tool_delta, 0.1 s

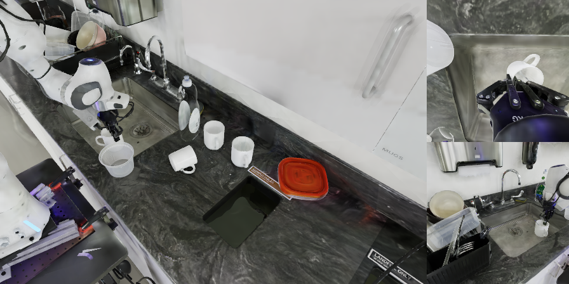R -397 792 807, 0 100 -2, -71 2 70, 6. Camera 924, 1 71 70, 100 -1 0

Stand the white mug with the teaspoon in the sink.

R508513523498498502494
